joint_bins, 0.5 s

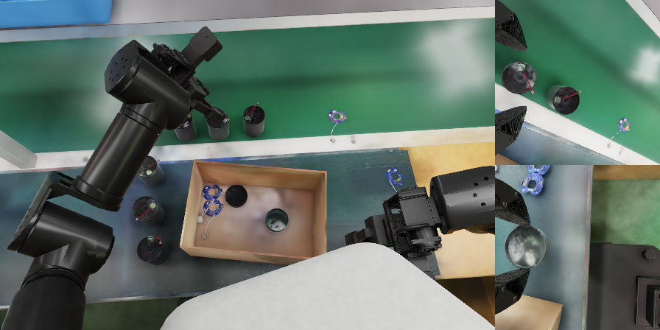R joints -78 -75 106 -129 37 -29 66, 251 -253 90, 0 -1 -100, -2 100 -1, 58. L joints -55 16 -42 -73 -13 63 -64, 608 78 141, 24 -43 -87, -87 -50 0, 74. Camera 148 28 861, 38 -2 -93, -7 -100 0

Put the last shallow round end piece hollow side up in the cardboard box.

119 121 122 117 112 127 141 142 128 128 128 128 128 128 128 205
